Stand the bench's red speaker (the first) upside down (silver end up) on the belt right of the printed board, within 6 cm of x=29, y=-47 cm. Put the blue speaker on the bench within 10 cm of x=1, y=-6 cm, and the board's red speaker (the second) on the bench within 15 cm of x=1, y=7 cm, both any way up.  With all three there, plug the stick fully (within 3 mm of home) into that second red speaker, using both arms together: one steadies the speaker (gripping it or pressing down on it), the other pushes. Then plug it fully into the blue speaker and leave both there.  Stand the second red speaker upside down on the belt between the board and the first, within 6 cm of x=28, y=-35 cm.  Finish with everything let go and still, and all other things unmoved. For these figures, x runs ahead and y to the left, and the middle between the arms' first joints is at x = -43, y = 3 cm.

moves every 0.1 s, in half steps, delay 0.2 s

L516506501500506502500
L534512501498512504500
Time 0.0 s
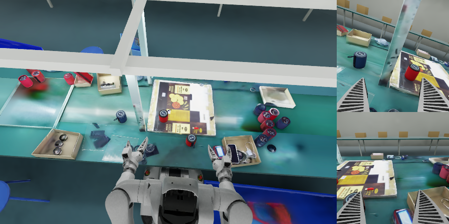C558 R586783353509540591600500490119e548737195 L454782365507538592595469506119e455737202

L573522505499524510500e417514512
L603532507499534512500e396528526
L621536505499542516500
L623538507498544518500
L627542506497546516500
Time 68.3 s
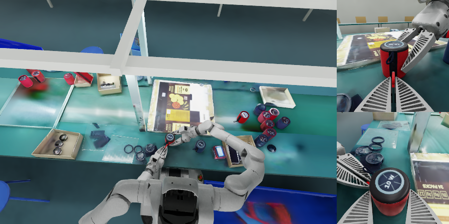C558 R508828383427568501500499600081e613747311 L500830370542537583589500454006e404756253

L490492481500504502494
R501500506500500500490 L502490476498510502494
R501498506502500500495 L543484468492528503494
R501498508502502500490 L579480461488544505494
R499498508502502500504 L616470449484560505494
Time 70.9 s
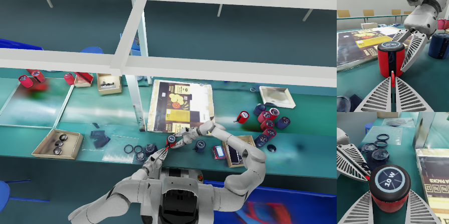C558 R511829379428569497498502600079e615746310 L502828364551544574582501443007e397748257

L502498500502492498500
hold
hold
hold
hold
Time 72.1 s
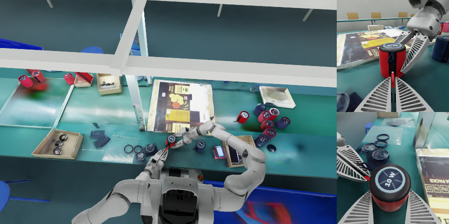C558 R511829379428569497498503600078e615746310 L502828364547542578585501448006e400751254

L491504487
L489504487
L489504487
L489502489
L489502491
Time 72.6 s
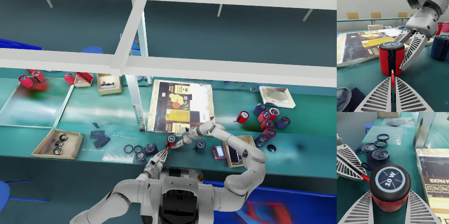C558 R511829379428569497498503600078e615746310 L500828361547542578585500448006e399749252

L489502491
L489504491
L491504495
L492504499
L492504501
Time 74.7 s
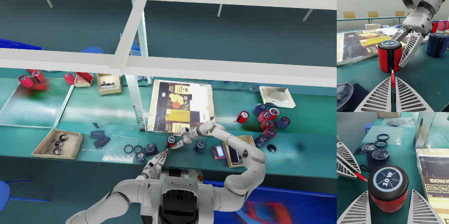C558 R511829379428569497498503600101e615746310 L500827356551543574582501443006e396745254

R516458503 L602476493488552505500
R528434501 L600474497490552505500
R548418502504504498500 L598474497490550505500e517532593
R562412498506508497500 L595472503492546503500e529542598
R586426494514518497500 L581478513494534501500
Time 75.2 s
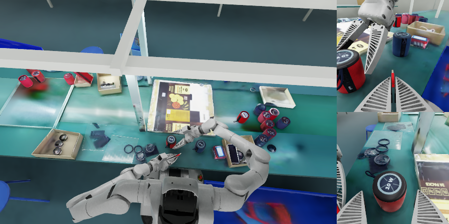C558 R515817378427569498498501600114e621741306 L525824350575554538549494413006e394745274

R603444488522526494500e582450382 L562490520496526500500
R597468481520524494500e566456384 L540506520498514500500
R577494469512520495500 L524514524
R562492476510516497500 L515516511
R555486485510514497500 L511510505
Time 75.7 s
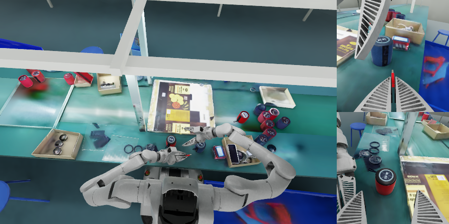C558 R533803377430569519514487598114e635730289 L539824351580556521531490405006e400753289

R553490487508514497500 L508502501
R553492485506512499500 L508496499
R552526459496510500500e497524420 L506496497
R561544440490510503500e492528414 L506496497
R573548439484508503500e493520422 L506496497
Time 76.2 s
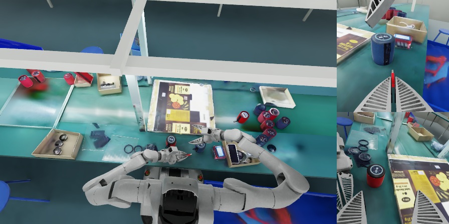C558 R544795380434567534523475594114e639725275 L540827352580556521531490406006e402755290

R581554438480508506500e491522428 L506496497
R606572434469504511505e487540445 L504496500
R624590428459502514505e479564468
R592568455469502511500
R551530485485500507500
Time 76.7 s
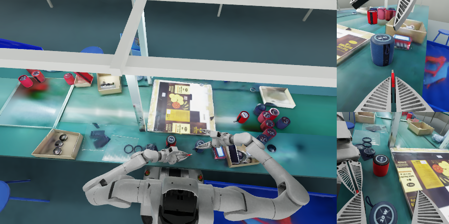C558 R564806369431568525527492596117e637731266 L540826352580556521531490405006e402755290

R526504504
R511498505e492520503
Re492516499
R500506496
R501508494
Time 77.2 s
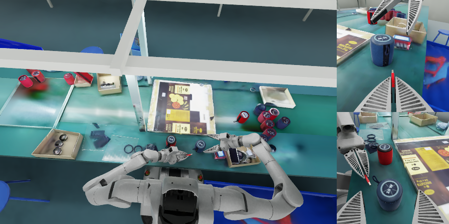C558 R570808368429567521527499596117e635738265 L540826352581556521531490405006e402755290

R504506496
R504502498
hold
hold
hold
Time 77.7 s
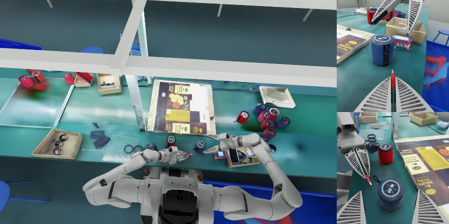C558 R570809367429567520527499596117e634740265 L540826352581556521531490405006e402755290

R494518503
R488536503
R477556510500500500495
R471566517502500500495e466558519
R470552521502500502490
R471540517502500504490
R481522514502498502490
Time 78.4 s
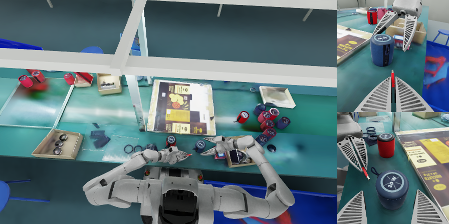C558 R567823367430569519526500596111e630748267 L540826352581556521531490405006e402755290

R487506509502498502490
R493498507502500502490e505494506
R494498503502500502490e506492501
R499494506502500500490
R499494506502500500490
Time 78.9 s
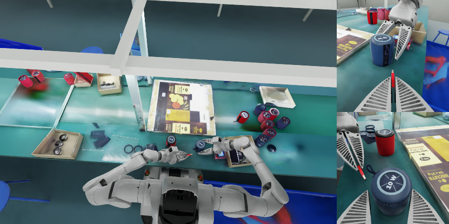C558 R564828369429568519526501597090e627752269 L540826352581556521531490405006e402755290

R496496504502500500490
R496496502500500502490
R496498500500500502495
R498498500500500500495
R498498500500500500495
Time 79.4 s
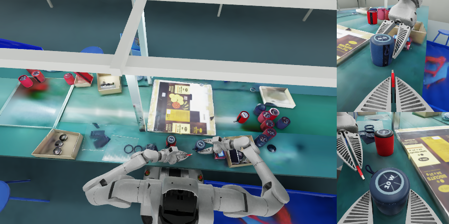C558 R564828369429568519526500596081e627752269 L540826352581556521531490405006e402755290

R498498500500500500505
R500502500
hold
R500504500
R500506500
R500504500
Re504494504
R502502502
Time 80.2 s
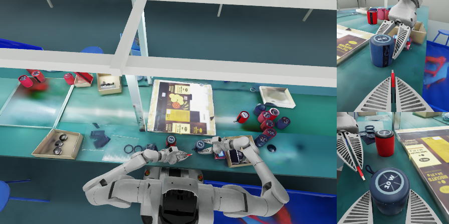C558 R563828369429568519526500597081e627752269 L540826352581556521531490405006e402755290

R504502502
hold
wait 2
L502502504
L507504507
L511506513502500498500
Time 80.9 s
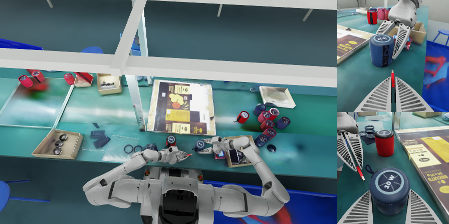C558 R563828369429567519526500596081e628751269 L541826352581556520531490405006e402755291

L514506519
L516506521504502498500
L516504521
L514504521
L514502519502500498500
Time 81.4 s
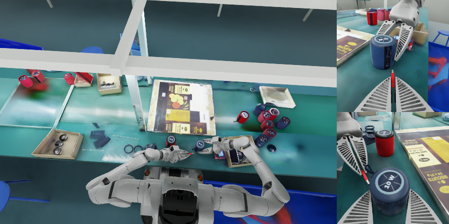C558 R563828369429567519526500597081e628751269 L544828355582554520530491405006e405757293

L511502515
L511500511
L507498509
L505500508
L500504504
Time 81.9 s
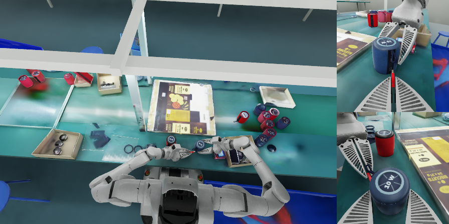C558 R563828369429567519526500597081e628751269 L547828358582553521530491405006e408759295

L498504500
L496504498
L498504498
L498504500
L498502500
hold
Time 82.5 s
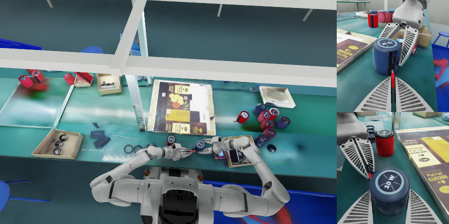C558 R563828369429567519526500597081e628751269 L547828359582553521530491405006e408760295

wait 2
L502500502
L502500504
L505500506
L504500504
L504502504
L502500502
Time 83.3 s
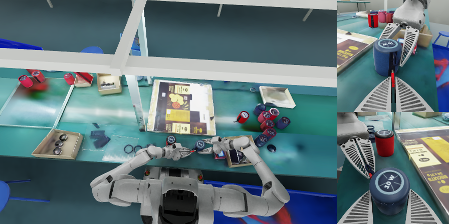C558 R563828369429567519526500597081e628751269 L548828360582553521530492405006e409760296

L502498502
L502494502
L500494502
L500494502
L500494504
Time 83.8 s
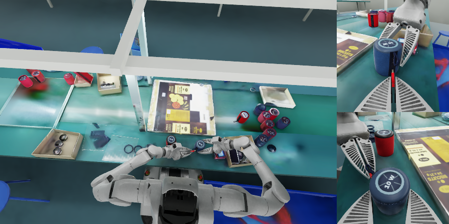C558 R563828369429568519526500596081e628751269 L548828360582553521530492405006e409760296

L500496504
L499496506
L498496504500494500500
L500496504502490500500
L504498498502484502500
L504498496504478502500
L503498494504480502500
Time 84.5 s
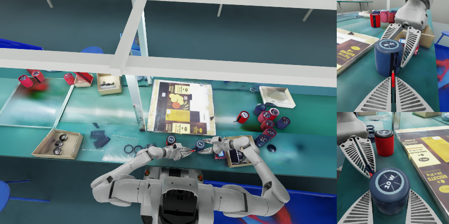C558 R563828369429568519526500596081e628751269 L548827360581554525534493406006e409761294

L503500494502484502500
L502500496500490500500
hold
hold
hold
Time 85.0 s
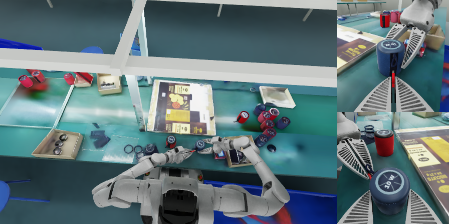C558 R563828369429568519526500596081e628751269 L549827359576554536546495411006e411764287

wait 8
L502500500502498500500
L502500498504494500500
L504502496506488497500
L503502494506484497500
L505504491506482497500
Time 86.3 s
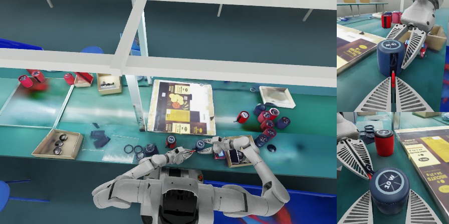C558 R563828369429568519526500596081e628751269 L549827359575553539549496413006e411765285

L505504491508482497500
L505504493507486493500
L503506494507488491500
L503508494509490489500
L504508496509492489500
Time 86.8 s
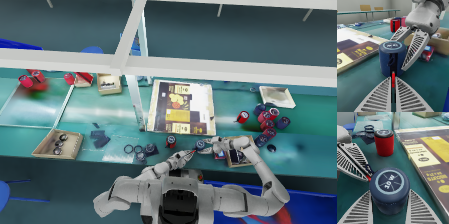C558 R563828369429568519526500596081e628751269 L550828359571547553560500420006e414768276

L504508496509494489500
L504508496509494491500
L502508496507494491500
L502506496505496493500
L502506496
